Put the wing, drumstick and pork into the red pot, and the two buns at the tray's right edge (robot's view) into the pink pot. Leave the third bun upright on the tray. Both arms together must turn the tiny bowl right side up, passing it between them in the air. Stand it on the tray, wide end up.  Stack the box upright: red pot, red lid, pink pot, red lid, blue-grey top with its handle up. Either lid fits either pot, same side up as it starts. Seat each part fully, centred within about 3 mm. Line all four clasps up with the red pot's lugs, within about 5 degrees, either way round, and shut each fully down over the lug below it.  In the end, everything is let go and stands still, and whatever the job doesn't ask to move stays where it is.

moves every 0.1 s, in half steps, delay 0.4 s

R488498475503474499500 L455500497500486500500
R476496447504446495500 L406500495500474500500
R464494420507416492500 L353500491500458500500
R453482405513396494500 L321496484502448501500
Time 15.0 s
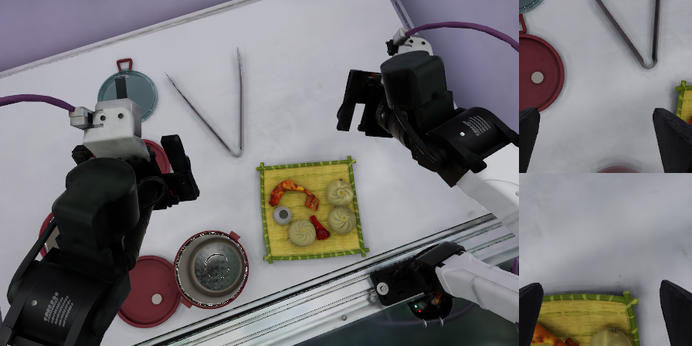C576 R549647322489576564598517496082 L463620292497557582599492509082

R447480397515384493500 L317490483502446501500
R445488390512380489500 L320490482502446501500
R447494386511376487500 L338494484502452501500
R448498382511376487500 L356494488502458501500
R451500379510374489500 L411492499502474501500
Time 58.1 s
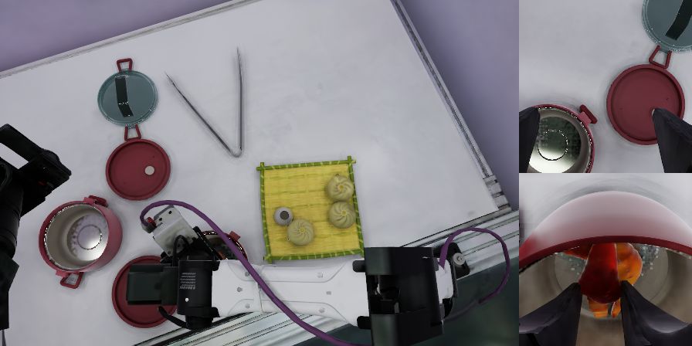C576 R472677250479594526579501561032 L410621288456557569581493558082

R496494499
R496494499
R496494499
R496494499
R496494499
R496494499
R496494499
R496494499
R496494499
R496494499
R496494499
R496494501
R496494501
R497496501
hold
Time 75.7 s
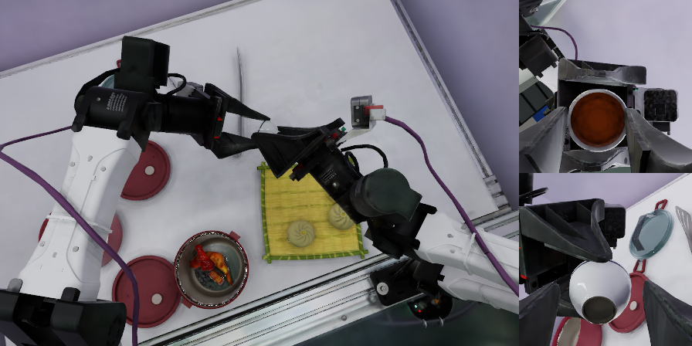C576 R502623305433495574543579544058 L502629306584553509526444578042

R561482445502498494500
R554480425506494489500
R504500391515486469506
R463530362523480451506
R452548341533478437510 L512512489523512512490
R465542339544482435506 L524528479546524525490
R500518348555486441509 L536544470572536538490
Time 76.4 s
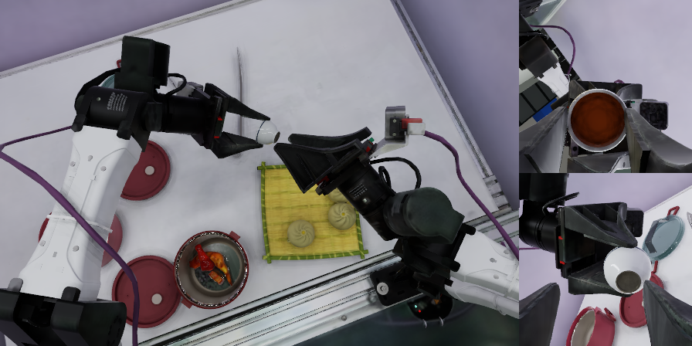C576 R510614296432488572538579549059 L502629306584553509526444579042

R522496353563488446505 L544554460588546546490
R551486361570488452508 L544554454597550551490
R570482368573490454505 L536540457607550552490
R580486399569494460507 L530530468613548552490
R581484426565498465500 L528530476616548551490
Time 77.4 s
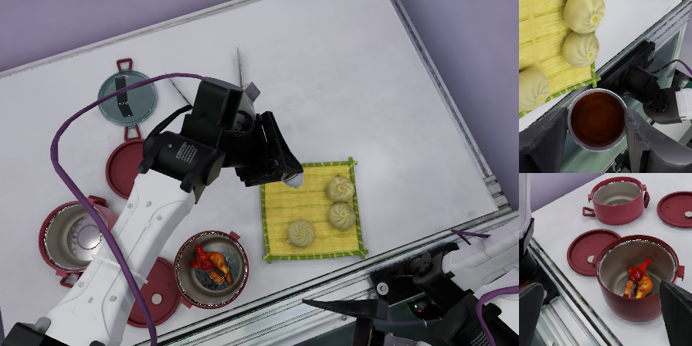C576 R512617227405500530530514594081 L516644293566572520572431510042

R504496508506506496500 L531516509621544547490
R502496505503504497500 L523518519602534536490
R501496503 L514522528584524525490
L503500539559510512490
L496482543543500504490
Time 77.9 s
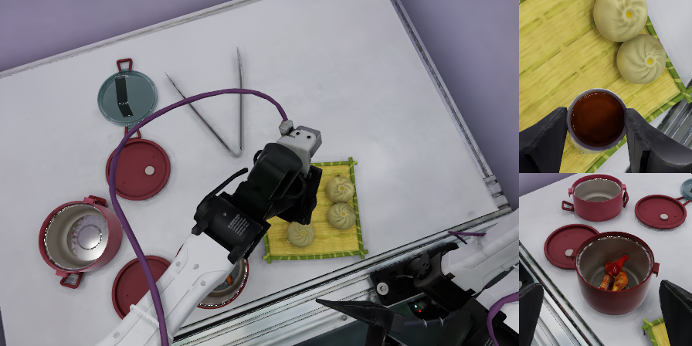C576 R515617228406501535535503594081 L526657283555573540580466451042

L494476536529496502490
L494484523521496501490
L490490516515496501490
L489494513512496502490
L490494509508496501490
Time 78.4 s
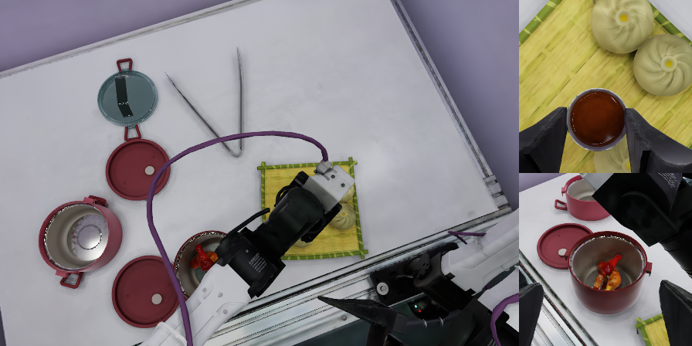C576 R515617229407502536536501593081 L530662281555563554572496431042

L494492506506498500490
L497490503
L499490502
L500490500
L500490500
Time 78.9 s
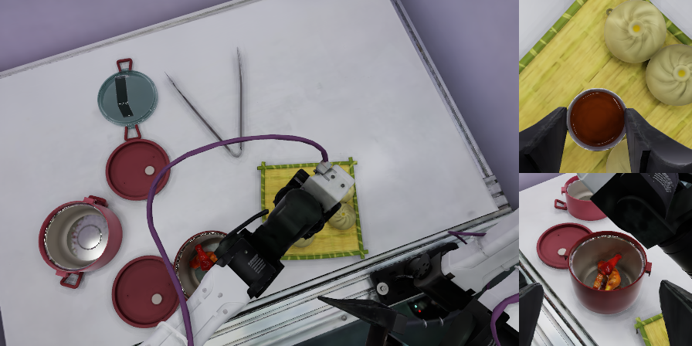C576 R515617229407502536536501593081 L529662284554560559573501432042

L500490500
L500492500
hold
hold
hold
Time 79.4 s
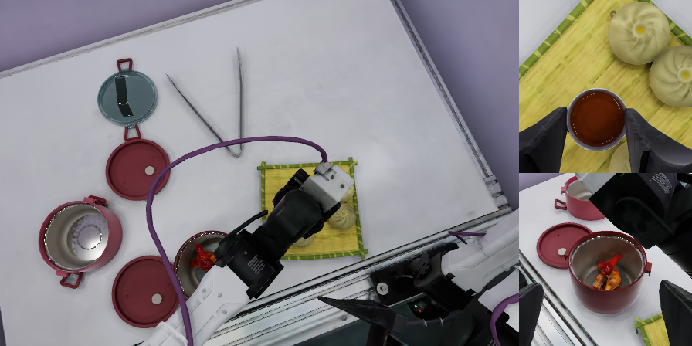C576 R515617229407502536536501593081 L529661284554560560573502432042

hold
L498526506
L494544511
L493548513
L497562509
L501568503
L505568498497504503490
L503558497497504503490
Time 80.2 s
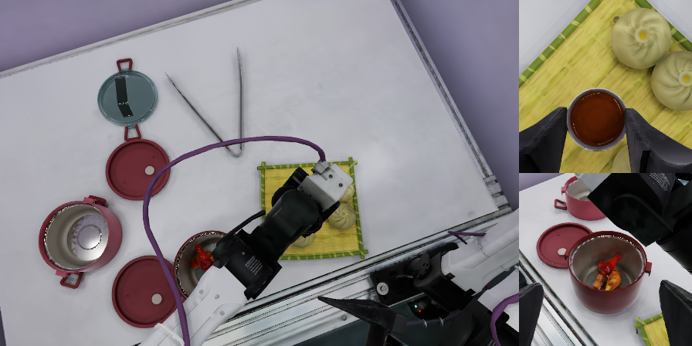C576 R515617229407502536536501593081 L528661285554558561574502433042

L505548498
L505544498
L505546498
L503548497495502502490
L502550494494502504490
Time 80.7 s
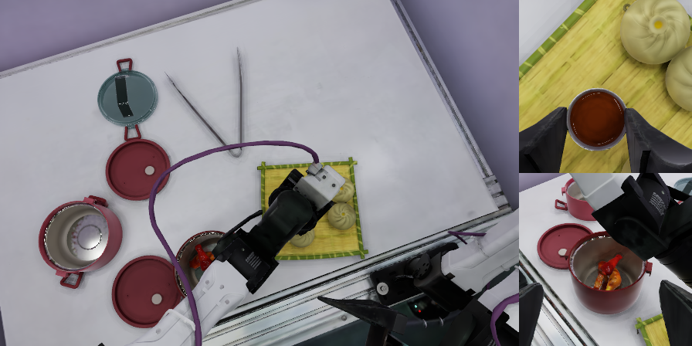C576 R515617229407502536536501593081 L528668286553558562575502433042

L502550494494502504490
L502548494495502502490
L500544494495502502490
L500540494494502504490
L500534494494502504490
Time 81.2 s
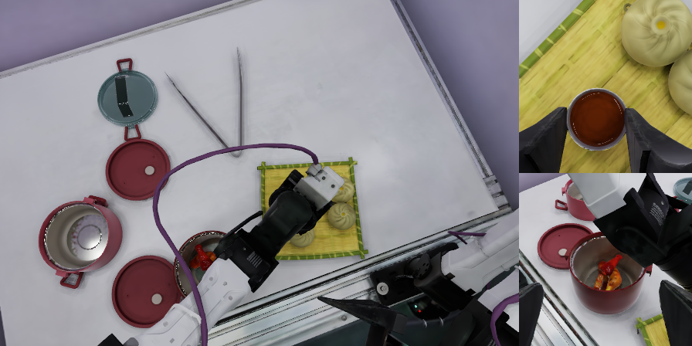C576 R515617229407502536536501593081 L528670286554557562575502433042

L502532494495502502490
L502532494495502502514
L502530494495502502505
L500520494
L499510496497502501495
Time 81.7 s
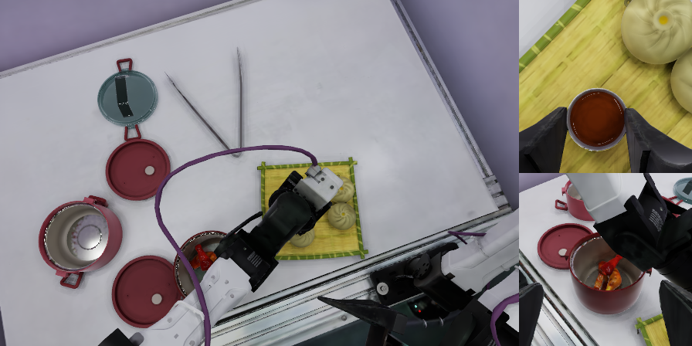C576 R515617229407502536536501593081 L528672286554557562575502433042

L499504496
L499504497
L499504497
hold
hold
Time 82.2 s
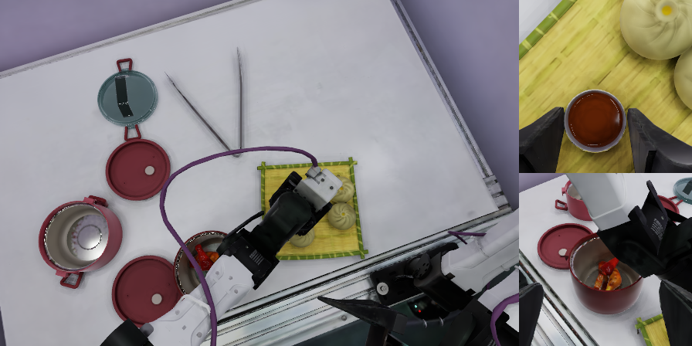C576 R515617229407502536536501593081 L528675286553559561574502433046

hold
hold
L498502499499500502512
L498502499499500502512
L498502499499500502509
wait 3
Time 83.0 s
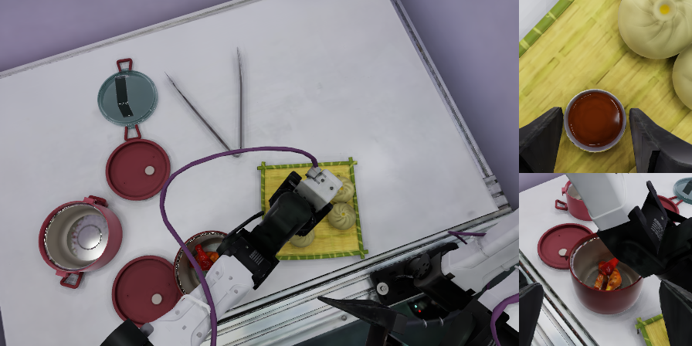C576 R515617229407502536536501593081 L528675286554559560574501433053

hold
hold
hold
hold
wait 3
L501466503
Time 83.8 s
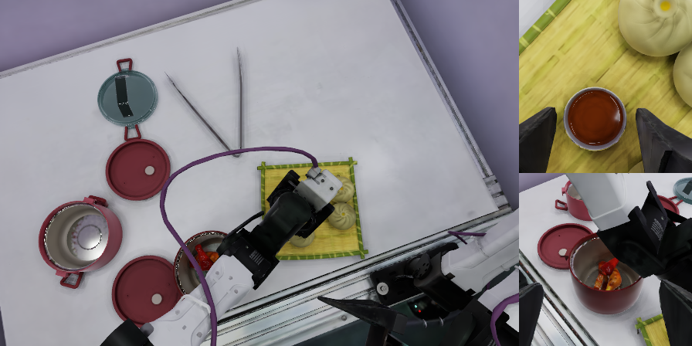C576 R515617229407502536536501593081 L528676285553560560574502432058

L501436503
L485402495501494498500
L474364491502490494500
L441332475500478494500
L413326463496468494500
L379352447488456498493
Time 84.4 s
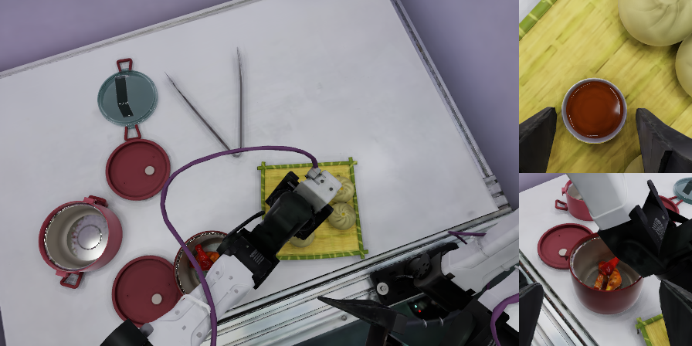C576 R515617229407502536536501593081 L527677284552563558574502432058

L354384434482448502493
L335424421475444504491
L324454411472440507500
L316482402470438508493
L314502397467438510500
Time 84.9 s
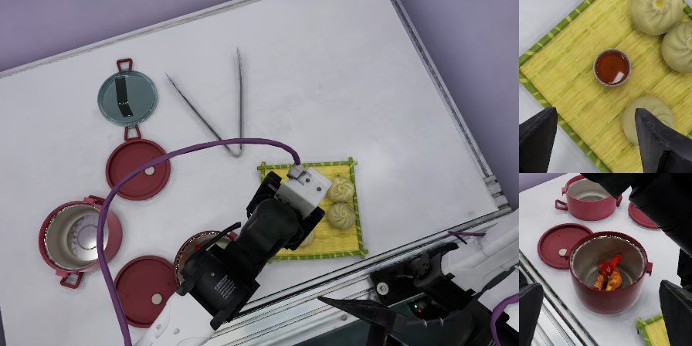C576 R515617229407502536536501593081 L516649278547562563580500441054

L312518394465436509493
L314524395467436510500
L317536392468438508494
L322544391468440508500
L330560392468444508493
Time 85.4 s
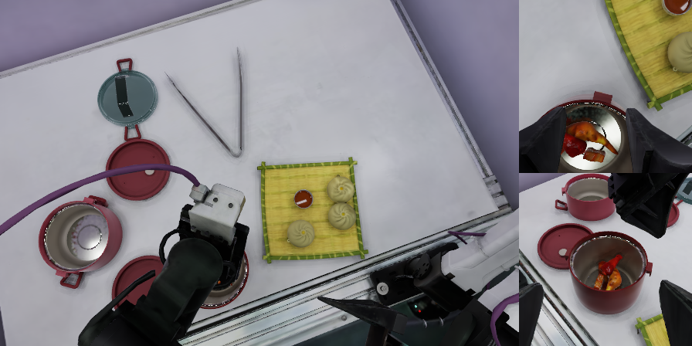C576 R515617229407502536536501593081 L485637265525569567595495470043

L343572392468448506495
L364598398469460504494
L382616406472468501500
L411612427479482499500
L432600447485490499500
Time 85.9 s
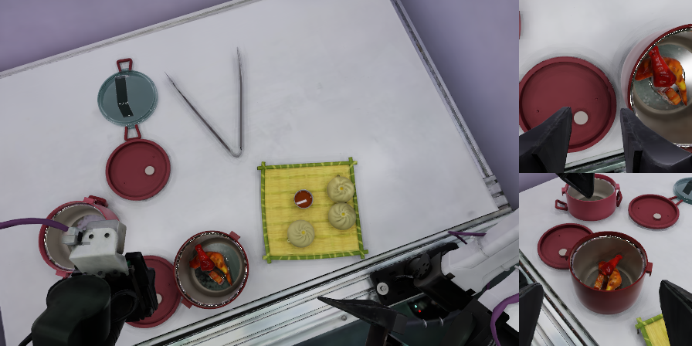C576 R515617229407502536536501593081 L448641248494579561599497513034

L464554483
L483520507508510503500
L497498520511514504500
L502494520509510503500
L504496514508508503500
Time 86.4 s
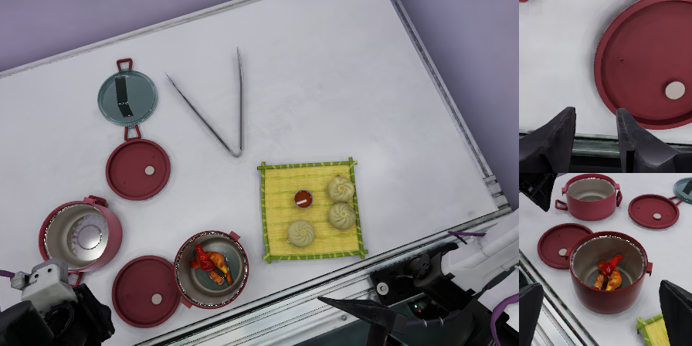C576 R515617229407502536536501593081 L425663230479589540591503542030

L503498510506504500500
L502500507
L501500504
hold
hold
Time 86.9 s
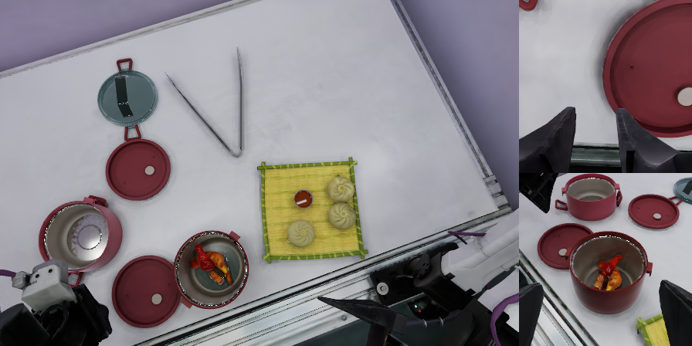C576 R515617229407502536536501593081 L424664231479588543593503538030

hold
hold
L503524499
L506548500
L506568500
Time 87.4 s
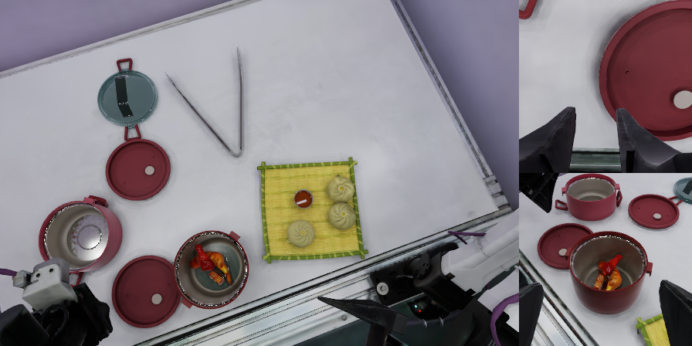C576 R515617229407502536536501593081 L424664232480587546593502536030

L503568503
L495558509505496504500
L491550514507494505500
L489542513507494505500
L489534513505494504500
L490520511503494503500
